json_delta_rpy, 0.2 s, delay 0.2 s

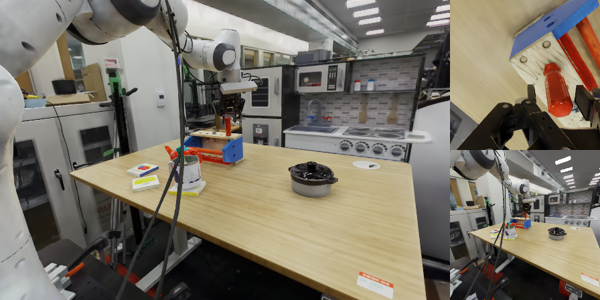R 796 122 184, 14 16 -98, -80 59 -2, 49. Camera -20 -415 348, 79 55 -29, 55 -83 -6

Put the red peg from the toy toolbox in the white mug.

{"arm": {"position": {"x": 0.5, "y": -0.3, "z": 0.1}, "rotation": {"roll": -0.1, "pitch": 0.0, "yaw": 0.0}, "grip": 0.57}}
